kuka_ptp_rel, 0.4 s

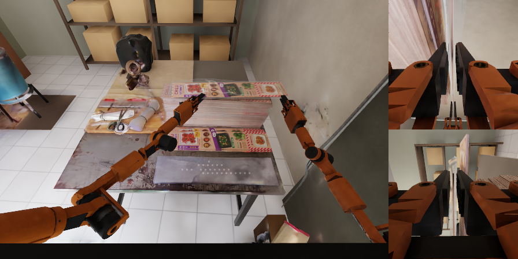R joints 130 -64 -117 -53 68 -5 59, 782 -436 268, 100 1 0, 0 1 -100, 7. L joints -119 -107 124 -48 -15 -8 -78, 789 -35 274, 82 -58 -2, 1 -2 100, 7. Torso joints 90. Base. Camera 57 2 834, 68 0 -74, 0 -100 0

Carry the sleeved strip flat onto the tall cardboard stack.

R: PTP_REL {A1 1.91, A2 0.27, A3 -3.01, A4 2.01, A5 0.09, A6 -1.18, A7 2.07}
R: GRIP(0.0)
L: PTP_REL {A1 -1.97, A2 0.13, A3 1.28, A4 4.04, A5 -1.00, A6 -2.61, A7 -1.17}
L: GRIP(0.0)
